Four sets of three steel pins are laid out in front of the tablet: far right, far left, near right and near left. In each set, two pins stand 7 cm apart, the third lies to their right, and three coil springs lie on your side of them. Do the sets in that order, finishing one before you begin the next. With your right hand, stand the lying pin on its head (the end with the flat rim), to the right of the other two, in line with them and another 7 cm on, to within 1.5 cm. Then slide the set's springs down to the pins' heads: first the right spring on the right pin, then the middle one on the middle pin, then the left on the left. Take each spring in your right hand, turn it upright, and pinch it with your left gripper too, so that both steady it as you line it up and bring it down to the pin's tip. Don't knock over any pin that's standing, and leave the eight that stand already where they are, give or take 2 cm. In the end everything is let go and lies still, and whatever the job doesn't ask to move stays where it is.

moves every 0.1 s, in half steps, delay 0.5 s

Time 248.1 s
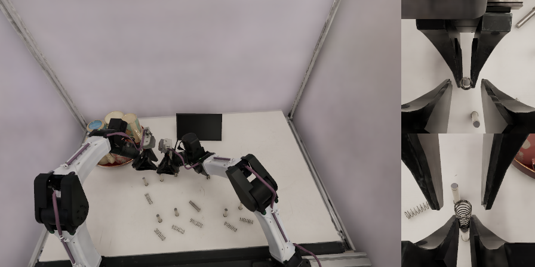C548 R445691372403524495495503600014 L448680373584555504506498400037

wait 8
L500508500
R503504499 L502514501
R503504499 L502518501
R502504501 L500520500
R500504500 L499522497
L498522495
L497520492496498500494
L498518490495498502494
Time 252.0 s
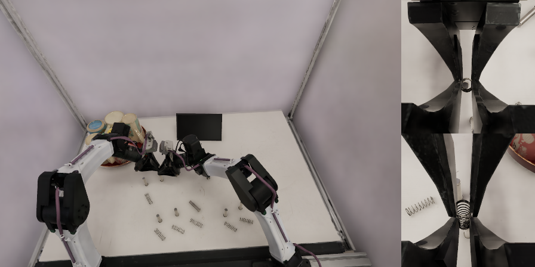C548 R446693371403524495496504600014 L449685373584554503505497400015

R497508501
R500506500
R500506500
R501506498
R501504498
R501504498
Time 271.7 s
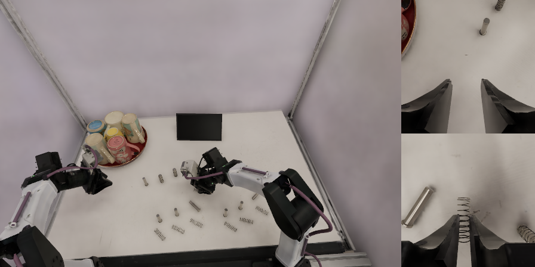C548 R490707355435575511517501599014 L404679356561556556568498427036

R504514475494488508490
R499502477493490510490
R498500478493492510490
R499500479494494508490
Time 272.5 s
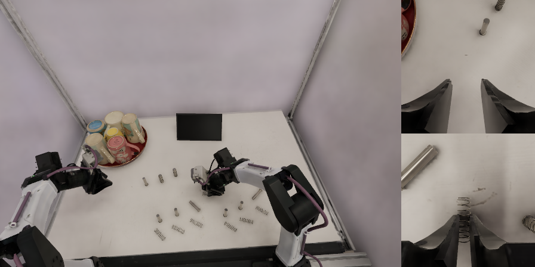C548 R497712354433574500498499600014 L404679356561556556568498427036

R501496485494496503500
R501492489495498502518
R501490489496498500518
R502474492497500501513
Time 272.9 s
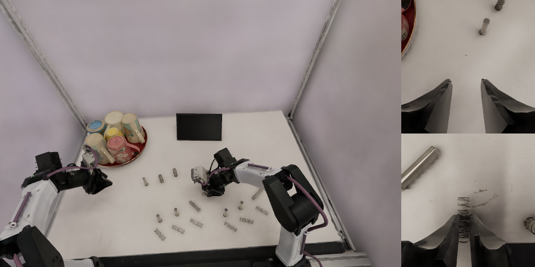C548 R497712354432573499497499600019 L404679356561556556568498427036

R503456495
R503454495499500484500
R504450497500500469500
R501452507506500458500
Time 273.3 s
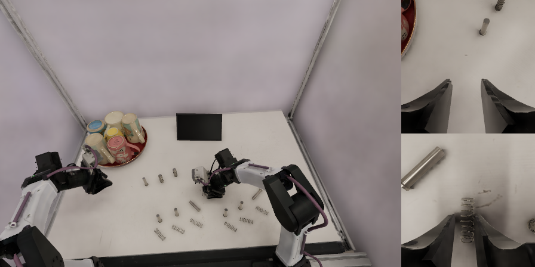C548 R497712353431572497496501600031 L404679356561556556568498427036

R503462506509500448500
R516480499505504442500
R525494500504506437500
R530500500503508434500
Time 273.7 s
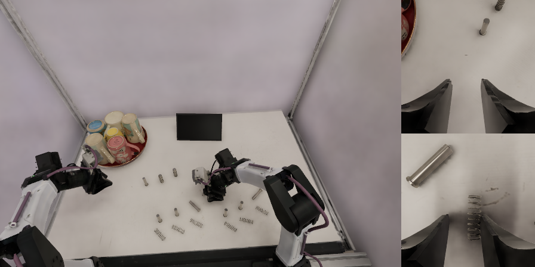C548 R498711351433574494496505600038 L404679356561556556568498427036

R531496500505508435500
R530490502505510435500
R530486502506510436500
R530486502507510434500
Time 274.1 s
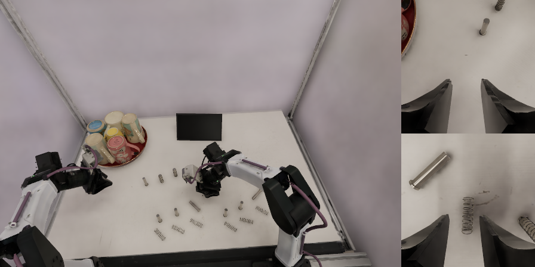C548 R495706352448585495493501600038 L404679356561556556568498427036

R534486500507508434500
R534484500507508434500
R536480501509508435500
R534476500510506442500
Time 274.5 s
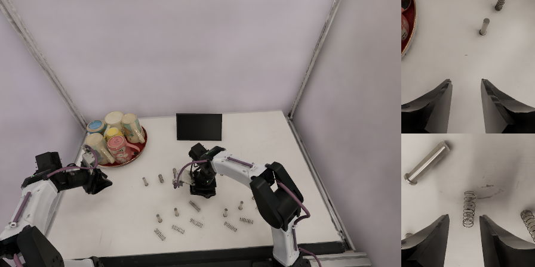C548 R496707352473596496492502600038 L404679356561556556568498427036

R534474500509506448500
R532472499509506462500
R529470501508506475500
R524472501509504482500
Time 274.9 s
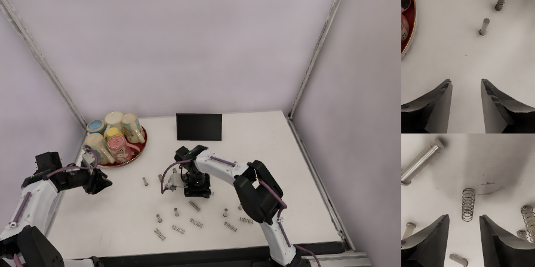C548 R497708352499600497493503600038 L404679356561556556568498427036

R517472502509504487500
R514474503508502489500
R512474504507502490500
R509476505506502492500
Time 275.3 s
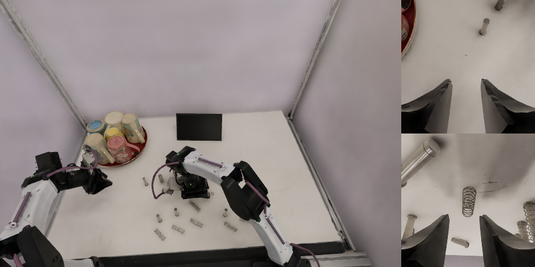C548 R498708352517598498494503600038 L404679356561556556568498427036

R504482505506502497500
R502488501
R501494498
R498496499
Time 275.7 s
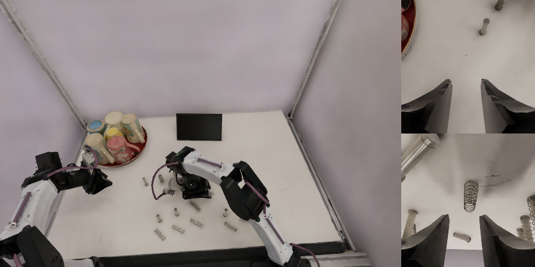C548 R500708352521598498495503600038 L404679356561556556568498427036

hold
hold
hold
hold
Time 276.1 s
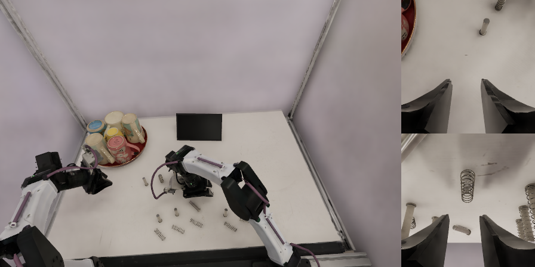C548 R501705353524597501496500600038 L404679356561556556568498427036

R500522504
R501548507
R501560507
R498564508499500502500
R495552509
R495544509
R500540504498500499493
R504538502496500498493
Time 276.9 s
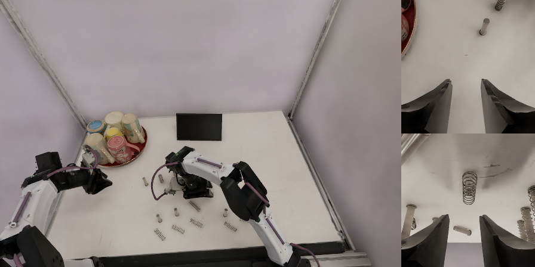C548 R502707352525597500496501600038 L404679356561556556568498427036

R504536500495500497495
R505534498495500497500
R504534500495500497500
R505530498
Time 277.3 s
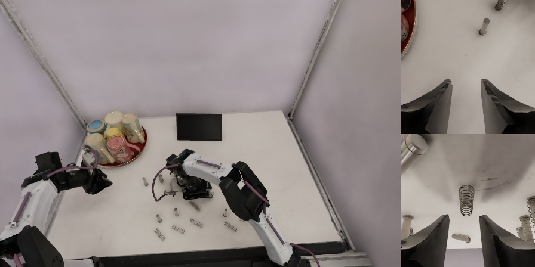C548 R501710353523597502496499600038 L404679356561556556568498427036

R504522500
R502508501
R499498502499500502493
R499498502499500502493
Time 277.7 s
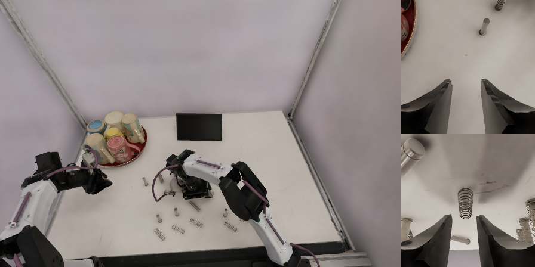C548 R500711353523597502496498600032 L404679356561556556568498427036

R501496503500500500490
R500496500499500502495
R498496499500500500477
R496496498499500502480
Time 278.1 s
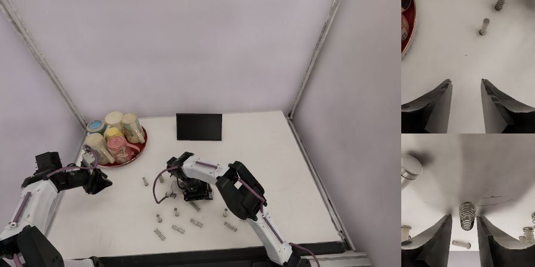C548 R501715353525597501496500600032 L404679356561556556568498427036

R496496498499500502487
R496498498499500502487
R496498500499500502487
R479476498500502513490
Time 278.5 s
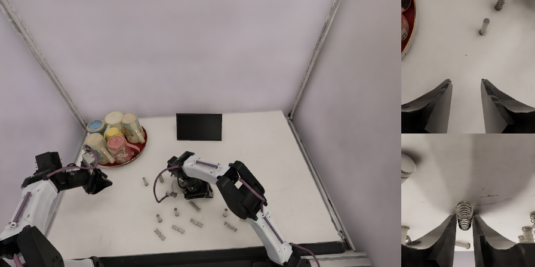C548 R502715353525597501497500600018 L404679356561556556568498427036

R462456496502504526490
R439442495502506539490
R422430498505510552490
R410420503509510561490
R401416507512512565490
R401418509511512566490
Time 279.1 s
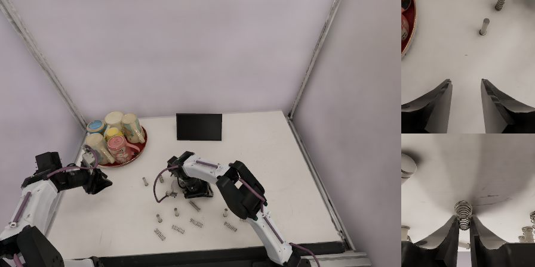C548 R501715353523597500497500600014 L404679356561556556568498427036

R401424509507512565490
R399428508504512565490
R401426509504510565490
R401420509503510567490
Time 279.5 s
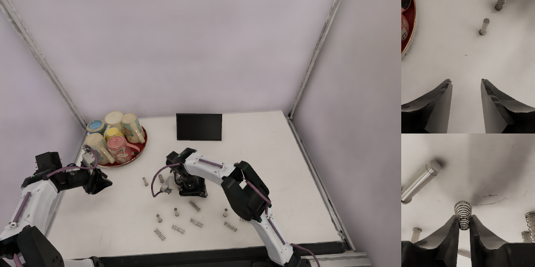C548 R493710352505600498499502600014 L404679356561556556568498427036

R401416509505508568490
R401414509504506570490
R400412511504504570490
R399410513504502570490
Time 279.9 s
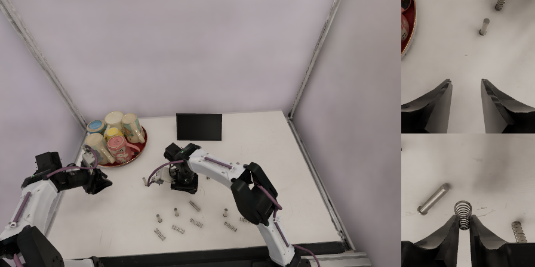C548 R482703352482598499502501600014 L404679356561556556568498427036

R398406514503502572490
R400404515505500573490
R400402515504498574490
R400402518506496575490 L518496509500514500500
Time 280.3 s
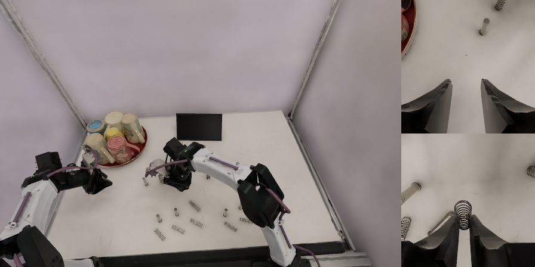C548 R469696353454589500505503600014 L404679356561556556568498427036

R399402520508494576490 L536488517500530500500
R399414526509492574490 L552484525500544500500
R398428532509490574490 L563480526501552498500
R405464541507490565490 L563484517501550498500
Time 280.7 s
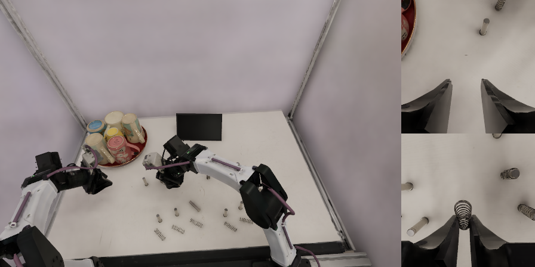C548 R457691354433574499505506600014 L404679356561556556568498427036

R417510547505492552490 L560488511499548497500
R435530543503494538490 L551492502499540497500
R447532542505496530490 L555492504499542497500
R454512541509496527490 L556494504499542497500
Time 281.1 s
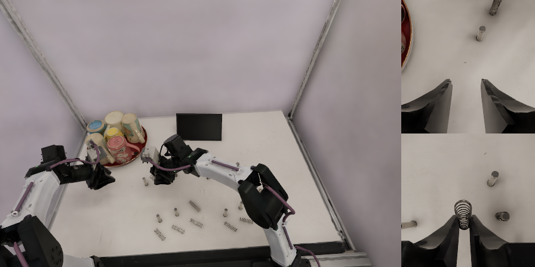C548 R445684356414552498502506600014 L408677360568556548559498419036

R460488538511498526490 L550494503499538497500
R469468529510498523490 L549500501497534496500
R479458518510500519490 L544504494496530498500
R482452513510498516490 L540502496496528498500
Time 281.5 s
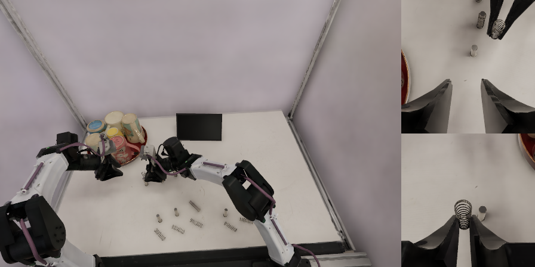C548 R434691362407535495498507600014 L416676365577556532539499408036

R483454511508500515490 L536502496497524496500
R485458512509500514490 L528506494497518496500
R486462511507500513490 L521508490495512497500
R488466510507500513490 L521508490496510498500
